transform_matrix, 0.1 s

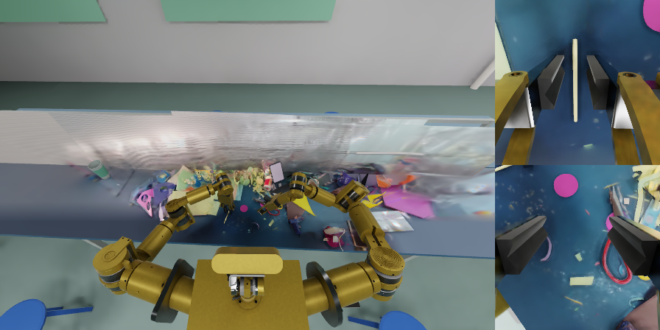R 437 -73 140, 30 35 -88, 77 -64 1, 62. L 468 143 20, -1 0 -100, -29 -96 0, 24. Camera -126 -10 1211, 64 2 -77, 1 -100 -2
right matrix: 0.563 0.769 0.302 0.437 0.683 -0.639 0.355 -0.073 0.466 0.006 -0.885 0.140; gripper: 0.062
left matrix: 0.956 -0.292 -0.005 0.468 -0.292 -0.956 0.002 0.143 -0.006 0.000 -1.000 0.020; gripper: 0.024

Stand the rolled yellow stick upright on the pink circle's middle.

right matrix: 0.567 0.768 0.299 0.435 0.680 -0.641 0.356 -0.069 0.465 0.001 -0.885 0.139; gripper: 0.063
left matrix: 0.956 -0.294 -0.011 0.467 -0.294 -0.956 0.002 0.144 -0.011 0.001 -1.000 0.017
